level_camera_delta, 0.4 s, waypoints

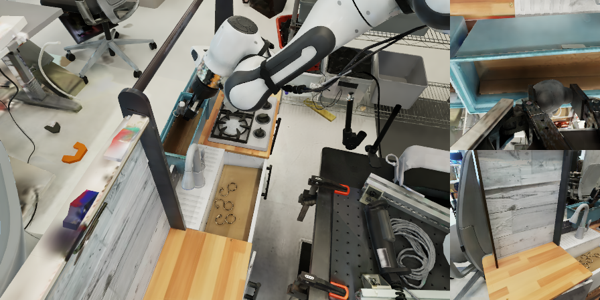R -111 633 675, -44 89 12, -25 1 -97, 41. Camera 945, 0 77 64, 100 0 0

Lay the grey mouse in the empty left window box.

R488554504500500501462
